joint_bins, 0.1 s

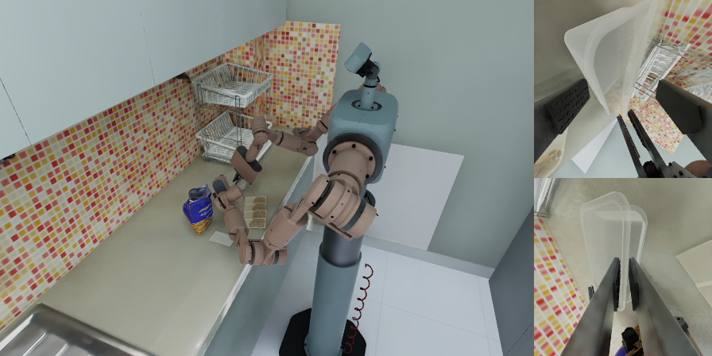R joints -51 106 54 -79 -14 103 144, 532 -109 81, 47 -17 -87, -81 30 -50, 10. L joints -117 -95 144 -70 -47 28 -82, 565 -74 59, 38 -83 -41, 51 -18 84, 81. Camera -70 995 951, 31 -76 -56, -93 -38 0

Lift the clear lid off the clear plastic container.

132 126 127 130 135 130 129 0 129 130 128 124 129 129 127 254
